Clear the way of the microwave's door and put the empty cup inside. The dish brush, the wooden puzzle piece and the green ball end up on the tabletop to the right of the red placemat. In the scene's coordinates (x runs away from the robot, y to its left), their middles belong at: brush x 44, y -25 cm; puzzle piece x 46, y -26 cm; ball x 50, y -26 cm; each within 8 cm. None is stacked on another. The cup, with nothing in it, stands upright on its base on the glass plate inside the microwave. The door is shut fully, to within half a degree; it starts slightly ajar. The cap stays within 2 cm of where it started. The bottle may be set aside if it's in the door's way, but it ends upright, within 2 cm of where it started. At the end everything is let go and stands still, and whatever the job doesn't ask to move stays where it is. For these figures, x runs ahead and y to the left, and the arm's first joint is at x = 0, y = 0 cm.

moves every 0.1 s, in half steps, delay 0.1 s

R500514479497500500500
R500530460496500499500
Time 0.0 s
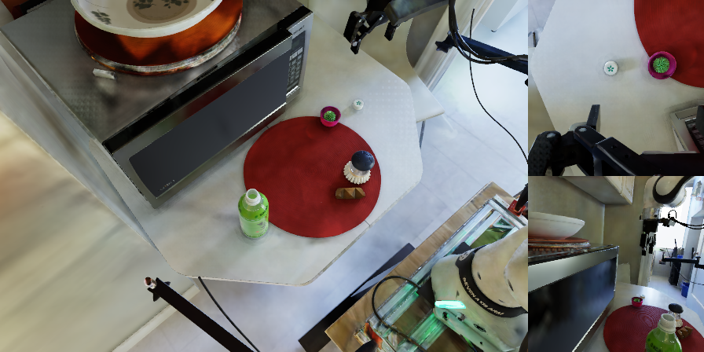C563 R561644406504600499410503456088e599532304

R499546436493500499500
R500556421491502498500
R499558412493502499500
R499538431
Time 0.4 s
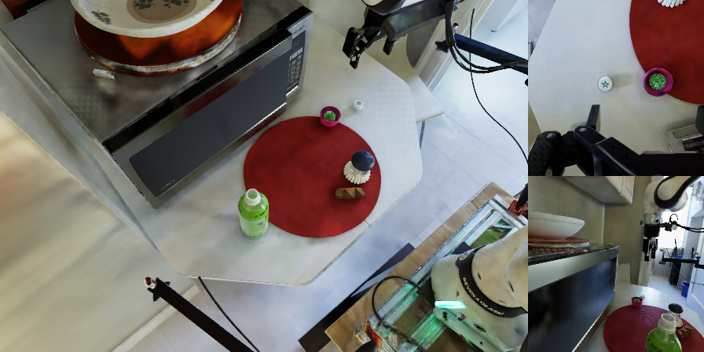C563 R561652399506600495411503455088e599532303

R500534429497504500500
R501534425496504502500
R502540415494504500500
R502532428
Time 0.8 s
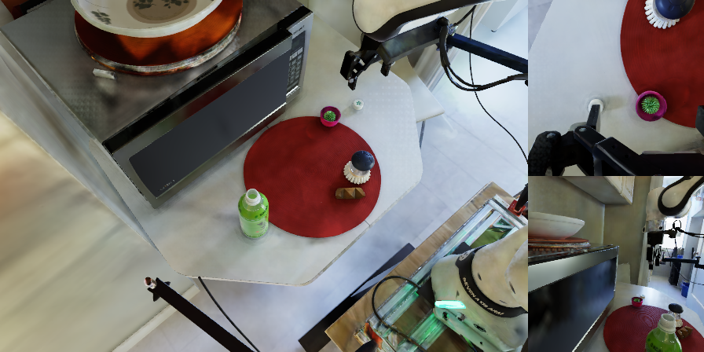C563 R561660388508599490411503455088e599531302

R498534425496504502500
R498536422496504502500
R499542412494504500500
R497532426496504502500
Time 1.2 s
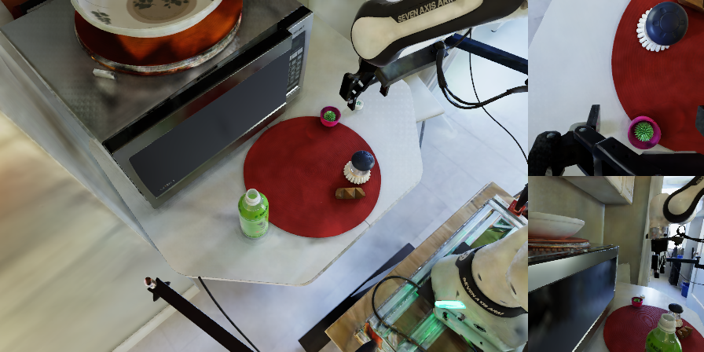C563 R562666380509599487411503455088e599531302

R497530426496504502500
R496528431497504503500
R496526434496506505500
R495524438496506505500
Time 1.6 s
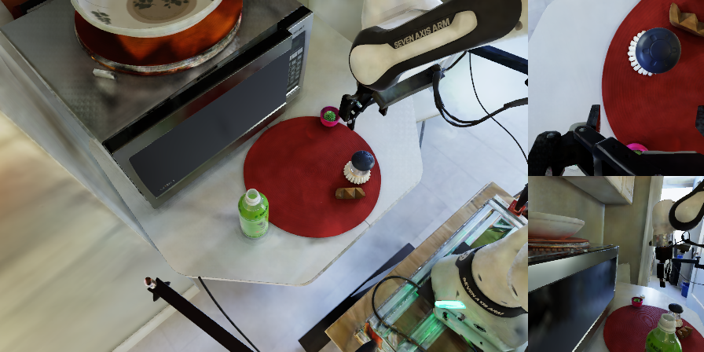C563 R562673371511598484411502455088e598531301

R496518446497506503500
R497512455499506504500
R494508461499506504500
R495506466499504504500
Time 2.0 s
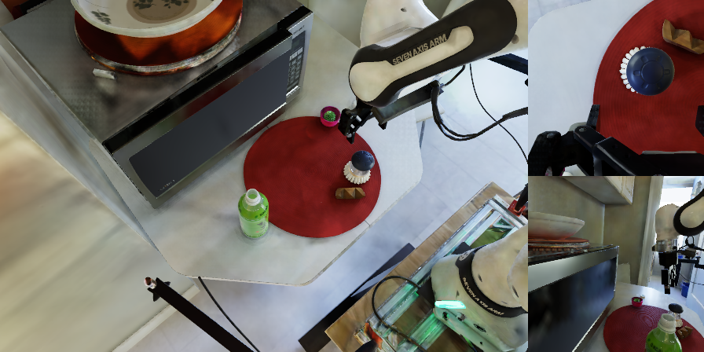C563 R562676365511598482411502455088e598531301

R495504469
R493504471
R493504471500506503500
R492504472500506503500
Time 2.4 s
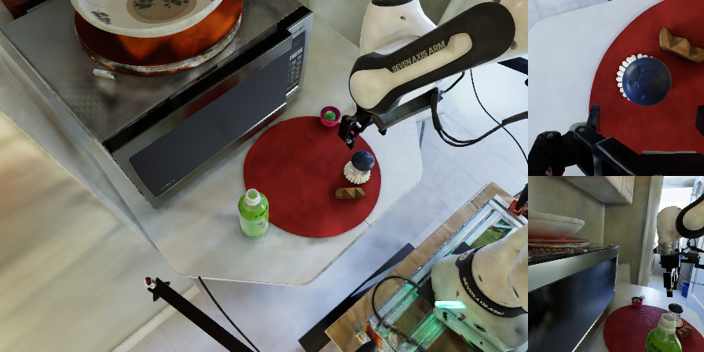C563 R562678362511598481411501455088e598531301

R493500478500506503500
R493498484500504503500
R493496486502504504500
R495496488502504504500
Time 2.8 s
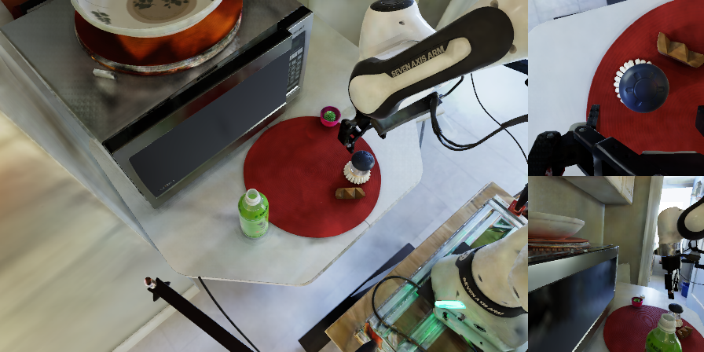C563 R562679361511598481411501455088e598531301

R495496488502504504500
R495494488502504504500
R493494489
R497492492
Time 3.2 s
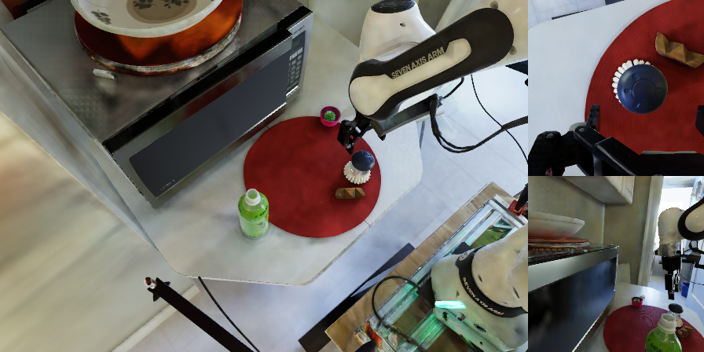C563 R562679360510598481410501456088e598531300

R497492495
R500494497
hold
hold
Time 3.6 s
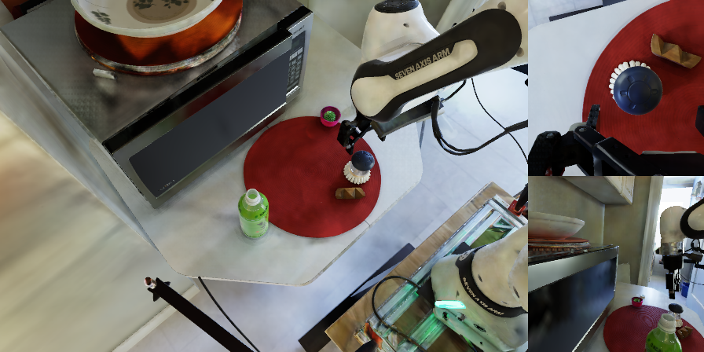C563 R561678360509598482410500457088e599531299

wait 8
R504522498
R507538495
R509552492
R509556492
